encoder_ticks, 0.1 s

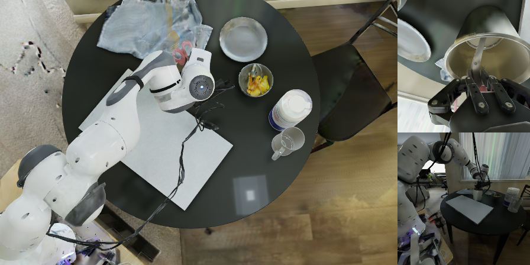R joints -12 44 11 -80 31 138 -97, 804 14 150, 32 42 -85, -92 35 -18, 27. Camera 455 -314 1327, 15 12 -98, 63 -78 0
1907,2553,2168,1138,2401,3614,943,27

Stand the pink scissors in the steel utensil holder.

1921,2552,2150,1140,2382,3612,971,0
